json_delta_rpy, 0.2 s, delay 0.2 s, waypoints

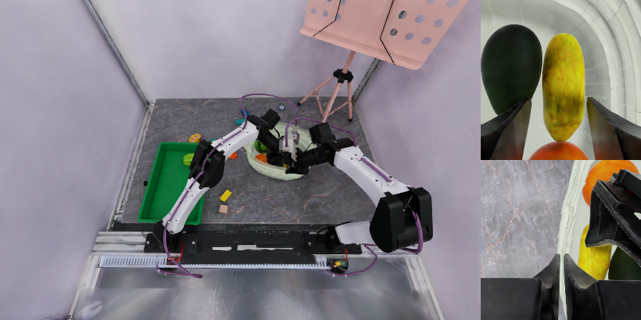R 254 -142 126, 8 73 -68, 99 -13 -2, 4. L 322 -141 64, -37 -72 -58, -92 23 30, 57. Camera -111 13 855, 49 3 -87, 1 -100 -3

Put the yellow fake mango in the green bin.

{"right": {"position": {"x": 0.2, "y": -0.2, "z": -0.3}, "rotation": {"roll": 0.1, "pitch": -0.3, "yaw": 0.2}, "grip": 0.00}, "left": {"position": {"x": -10.0, "y": 3.9, "z": -24.0}, "rotation": {"roll": 3.8, "pitch": 2.7, "yaw": 0.0}, "grip": 0.65}}
